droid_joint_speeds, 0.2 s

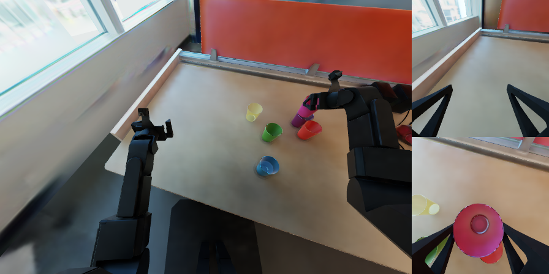R joints -23 32 -8 -72 -28 18 63, 639 -461 178, 61 1 -79, 4 -100 2, 77. L joints -5 -5 2 105 4 0 -33, 552 236 170, 92 2 -38, 2 -100 -1, 99. Torso joints 32. Base. Camera 217 23 612, 50 1 -86, -1 -100 -2

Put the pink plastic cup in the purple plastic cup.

[-0.02, 0.10, 0.00, 0.32, -0.01, 0.16, -0.19, 0.34, 0.00, 0.00, 0.00, 0.00, 0.00, 0.00, 0.00, 0.01, 0.000, 0.000, 0.000, 0.00]
